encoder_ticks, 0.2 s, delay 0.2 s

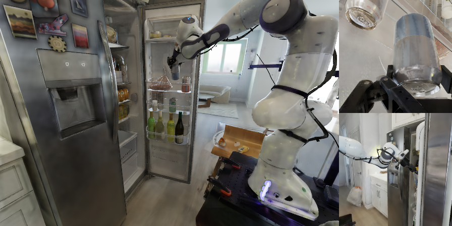R joints -50 1 33 -104 -38 146 32, 677 -263 1275, 55 -52 -66, 52 83 -21, 67. Camera 80 633 1254, 55 -78 -30, -81 -58 2
1477,2058,2426,863,1614,3706,2411,67

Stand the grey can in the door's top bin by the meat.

1455,2142,2419,934,1628,3725,2347,26
